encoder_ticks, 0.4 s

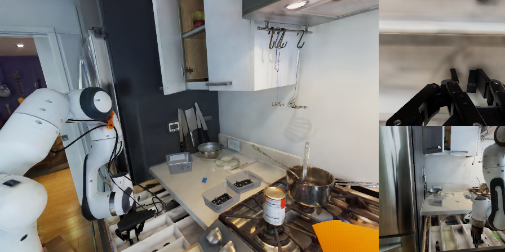R joints 23 45 -8 -143 -28 190 -28, 365 124 -138, 0 -2 -100, -95 33 -1, 30. Camera 6 -579 580, 75 62 -25, 62 -78 -9
2304,2558,1955,422,1729,4204,1733,30

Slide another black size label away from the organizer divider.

2300,2556,1965,406,1721,4220,1754,29
